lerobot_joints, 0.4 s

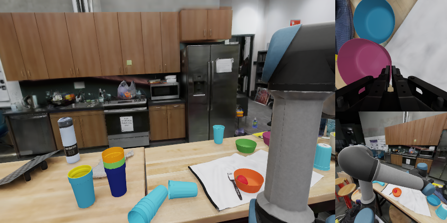R joints -226 -83 112 -134 -89 84, 488 -300 138, 20 -17 -97, -74 62 -26, 4. Camera -152 428 540, 93 -24 -27, -26 -96 -6
{"j1.pos": -225.8, "j2.pos": -82.7, "j3.pos": 112.0, "j4.pos": -134.1, "j5.pos": -88.5, "j6.pos": 84.4, "grip.pos": 5}

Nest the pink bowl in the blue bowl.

{"j1.pos": -231.7, "j2.pos": -80.9, "j3.pos": 112.1, "j4.pos": -135.9, "j5.pos": -87.1, "j6.pos": 78.7, "grip.pos": 1}
